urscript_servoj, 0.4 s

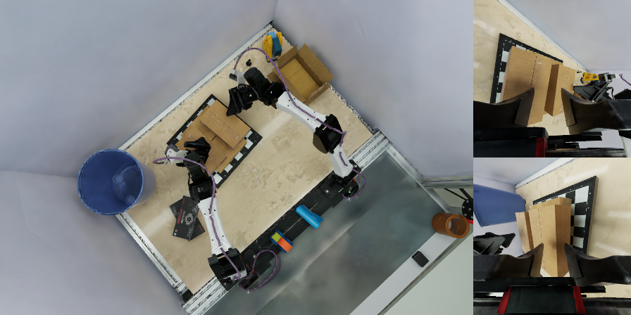R joints 7 132 116 -32 -37 30, 538 -116 144, 44 67 -60, 6 -68 -73, 49. L joints -21 110 92 -18 -2 -54, 505 84 195, 76 -25 -59, 24 -74 63, 59. Camera 276 84 1353, 8 -7 -99, -66 -75 0
servoj([0.1263, 2.3085, 2.0229, -0.5606, -0.6530, 0.5183]) # right
rq_move(111) # right
servoj([-0.3708, 1.9256, 1.6113, -0.3095, -0.0416, -0.9343]) # left
rq_move(82) # left

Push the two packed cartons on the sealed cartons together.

servoj([0.1176, 2.3053, 2.0037, -0.5537, -0.6350, 0.5155]) # right
rq_move(112) # right
servoj([-0.2283, 1.8613, 1.3482, -0.1315, 0.0605, -0.8544]) # left
rq_move(83) # left
